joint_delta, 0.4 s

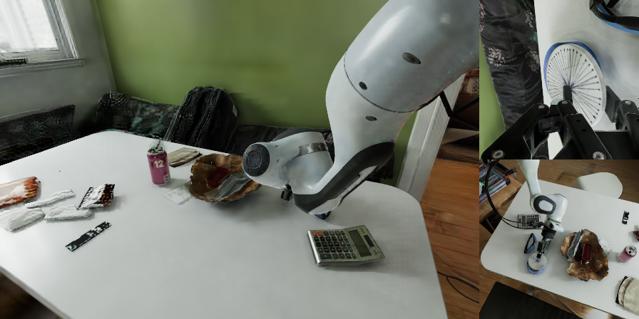R joints 53 63 -45 -101 -26 143 33, 652 -27 36, 22 -79 -57, -15 55 -82, 37. Camera 247 561 453, 69 -58 -44, -65 -76 -2

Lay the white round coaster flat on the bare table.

R506452487471485494481497
